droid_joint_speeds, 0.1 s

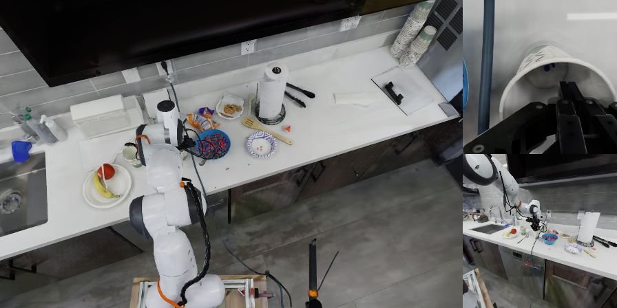R joints 9 25 0 -100 2 127 -9, 651 109 88, 0 3 -100, -27 96 3, 5. Camera -52 -147 1360, 47 -1 -88, -1 -100 0

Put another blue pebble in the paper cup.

[0.01, 0.02, 0.00, 0.00, -0.01, 0.01, 0.02, 1.00]
